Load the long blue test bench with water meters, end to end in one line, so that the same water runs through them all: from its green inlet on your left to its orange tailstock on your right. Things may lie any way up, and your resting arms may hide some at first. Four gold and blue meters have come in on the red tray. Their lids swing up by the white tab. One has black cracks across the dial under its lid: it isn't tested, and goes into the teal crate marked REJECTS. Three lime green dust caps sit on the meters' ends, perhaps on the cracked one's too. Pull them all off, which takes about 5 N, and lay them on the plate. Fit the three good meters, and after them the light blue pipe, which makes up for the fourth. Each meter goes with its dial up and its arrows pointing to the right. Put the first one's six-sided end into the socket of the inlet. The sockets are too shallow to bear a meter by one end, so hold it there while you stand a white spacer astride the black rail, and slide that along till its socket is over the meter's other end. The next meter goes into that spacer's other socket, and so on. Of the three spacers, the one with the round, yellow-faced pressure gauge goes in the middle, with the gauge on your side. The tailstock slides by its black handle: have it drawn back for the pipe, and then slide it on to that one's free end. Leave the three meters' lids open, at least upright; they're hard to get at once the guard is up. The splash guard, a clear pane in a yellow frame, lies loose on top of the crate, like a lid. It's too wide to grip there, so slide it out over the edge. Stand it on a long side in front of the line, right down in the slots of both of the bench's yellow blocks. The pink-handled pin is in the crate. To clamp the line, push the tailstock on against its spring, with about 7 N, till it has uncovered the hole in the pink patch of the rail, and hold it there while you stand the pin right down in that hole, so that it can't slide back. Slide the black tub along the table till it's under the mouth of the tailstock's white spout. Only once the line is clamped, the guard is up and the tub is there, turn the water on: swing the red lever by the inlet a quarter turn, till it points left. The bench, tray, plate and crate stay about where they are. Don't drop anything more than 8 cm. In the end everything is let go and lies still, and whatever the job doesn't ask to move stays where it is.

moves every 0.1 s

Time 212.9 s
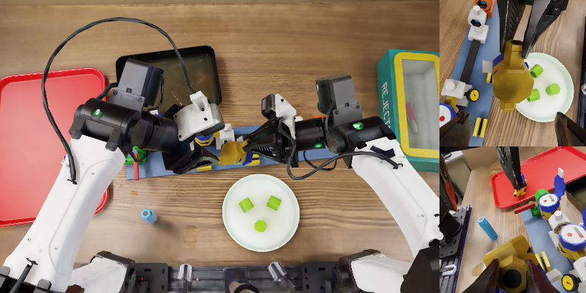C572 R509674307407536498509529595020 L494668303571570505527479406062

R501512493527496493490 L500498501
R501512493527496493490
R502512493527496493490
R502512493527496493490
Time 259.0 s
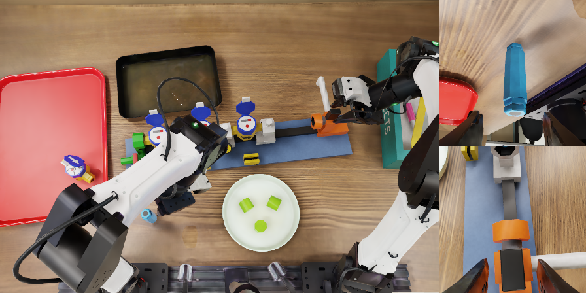C572 R564701335436577498496500600037 L463701281457587476550501413044

L500498498
L500498498
hold
hold
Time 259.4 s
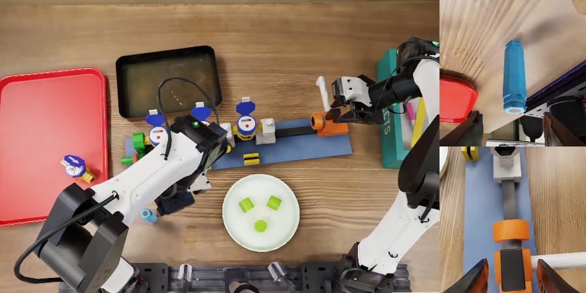C572 R564701335436577498496500600037 L462701281456586475549500413044

hold
hold
L498514499501499499510
L495527498502499499510
L492528495500499500505
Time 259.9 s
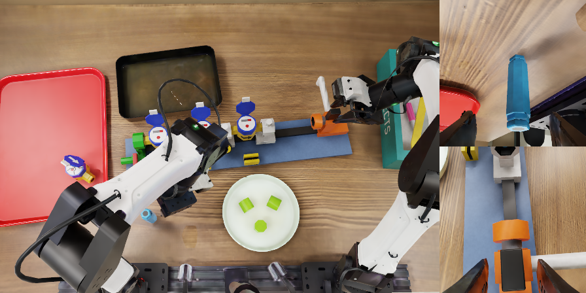C572 R564701335436577498496500600037 L463705282459588478549502413054

L487525489497499502500
L487523491
L486522490498499502500
L487519490498499502500
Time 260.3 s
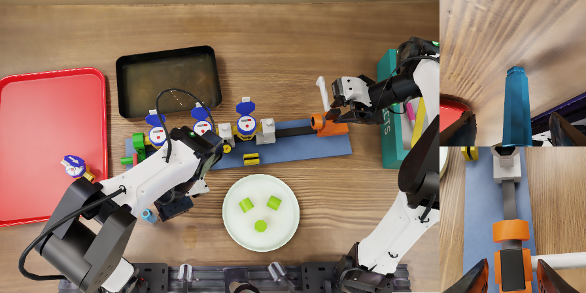C572 R564701335436577498496500600037 L461712281459588478550501413054

L487515490498499503500
L487512490497499503500
L487511491497499503500
L487511491498500503500
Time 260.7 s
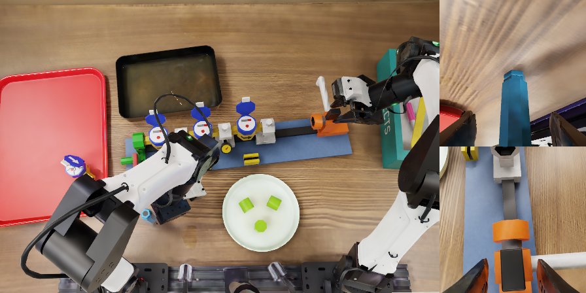C572 R564701335436577498496500600037 L460715280459588476551500414054

L488510491498500503500
L487510490498500503500
L489508492498500502500
L490506493
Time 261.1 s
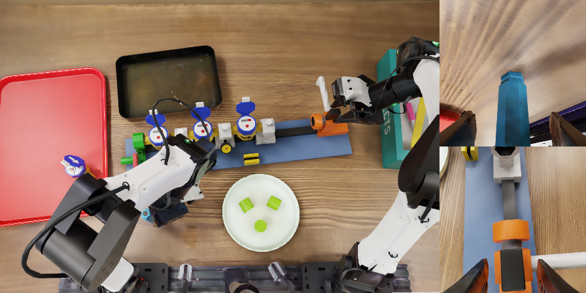C572 R564701335436577498496500600037 L458717278458587475550500414054

L492505495
L492505495
L492504494
L494503495
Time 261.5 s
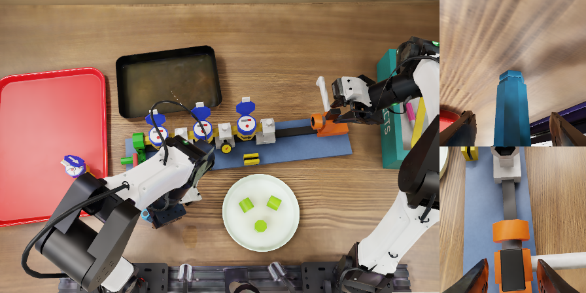C572 R564701335436577498496500600037 L457718277457587474550499414054

L497501498
hold
hold
hold
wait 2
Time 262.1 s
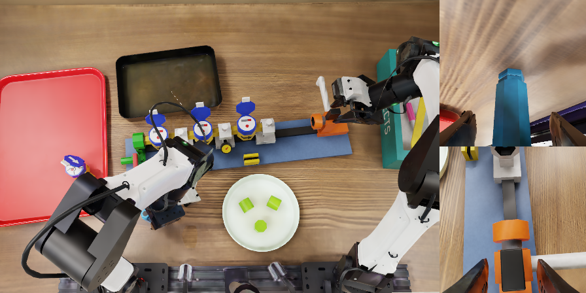C572 R564701335436577498496500600037 L456718277456586474550500413054

L500500500500499500460
L500500500500499500460
L500500500500500500481
L501500500500500500490
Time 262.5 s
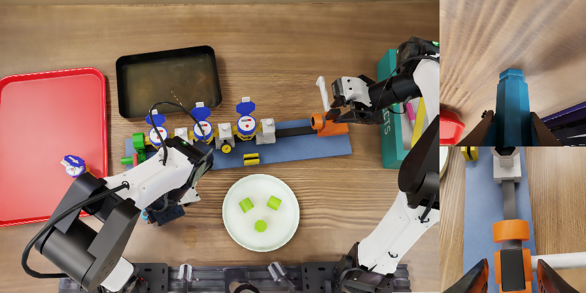C572 R564701335436577498496500600037 L456718277456586474550500414024

L501500500500500500490
L501500500500500500490
L505476503502499497490
L509451506504499494490
L513453508508500487490
L516470510512501481490
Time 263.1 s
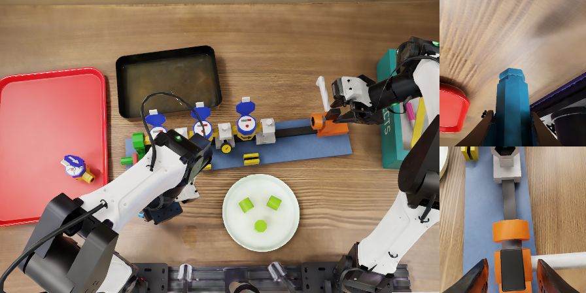C572 R564701335436577498496500600037 L457707278460589478550501414024

L513488505509502479490
L514496504508503477490
L515501503508505475490
L515502501507506475490
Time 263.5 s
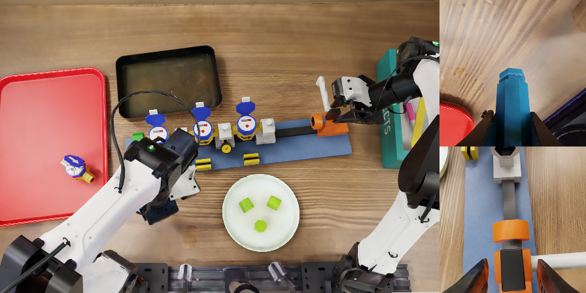C572 R564701335436577498496500600037 L460706280481598490549500413024

L516502502508507474490
L517502502508507474490
L518501502508508474490
L519500502508508473490
